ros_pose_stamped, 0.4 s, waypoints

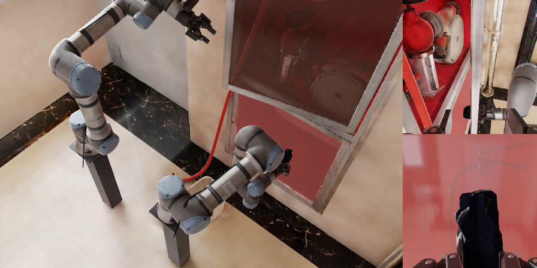R 631 -519 525, 96 -1 -28, -1 -100 0, 36. L 529 -74 1182, 20 -86 -47, -97 -23 0, 66. Camera -538 -906 2253, 47 39 -79, 64 -77 0
right_pose: {position: {x: 0.6314, y: -0.5186, z: 0.5255}, orientation: {x: 0.799, y: -0.003, z: 0.601, w: 0.003}}
right_gripper: {position: 0.0359}
left_pose: {position: {x: 0.5291, y: -0.0738, z: 1.1823}, orientation: {x: 0.672, y: -0.532, z: 0.402, w: 0.321}}
left_gripper: {position: 0.0663}

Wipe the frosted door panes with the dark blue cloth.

right_pose: {position: {x: 0.6324, y: -0.3486, z: 0.5268}, orientation: {x: 0.798, y: -0.001, z: 0.602, w: 0.002}}
right_gripper: {position: 0.0000}
left_pose: {position: {x: 0.5291, y: -0.0739, z: 1.1823}, orientation: {x: 0.672, y: -0.532, z: 0.403, w: 0.321}}
left_gripper: {position: 0.0661}
